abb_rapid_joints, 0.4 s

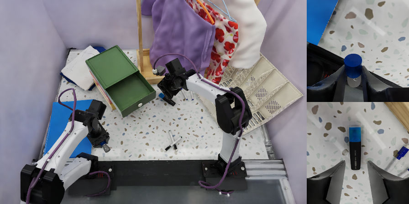R joints 30 112 82 -31 -8 -17, 381 -62 76, 34 37 -87, 76 -65 3, 43. L joints -16 57 38 -68 -5 -54, 113 255 82, 8 7 -99, 61 -80 -1, 26. Camera -157 31 973, 48 -1 -88, -1 -100 1
T_ROB_R: MoveAbsJ [30.4,111.6,82.2,-31.4,-8.1,-17.5], vmax, fine, tool0;
T_ROB_R: g_MoveTo 42.6;
T_ROB_L: MoveAbsJ [-16.5,57.2,38.3,-67.7,-4.8,-53.5], vmax, fine, tool0;
T_ROB_L: g_MoveTo 26.0;

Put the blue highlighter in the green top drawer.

T_ROB_R: MoveAbsJ [29.3,111.9,83.1,-34.3,-10.2,-18.9], vmax, fine, tool0;
T_ROB_R: g_MoveTo 43.9;
T_ROB_L: g_MoveTo 0.1;
